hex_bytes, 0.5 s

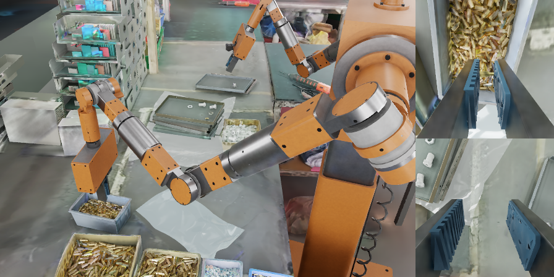R 86 573 1394, -43 90 1, 1 0 100, 37. L -283 669 748, -1 100 1, 16 -1 99, 12. Camera 760, 0 55 83, 100 0 0

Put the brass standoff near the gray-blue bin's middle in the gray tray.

80080080080080080092A650DEE6C6614A53C85F0D
